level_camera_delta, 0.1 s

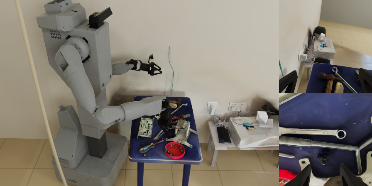R 178 1247 1398, 12 99 -4, 51 -3 86, 43. L 156 1031 1809, 98 21 -4, 0 -19 -98, 89. Camera 1302, 0 56 83, 100 0 0

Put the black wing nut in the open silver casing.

R508504494497489497502 L500500500500500500499
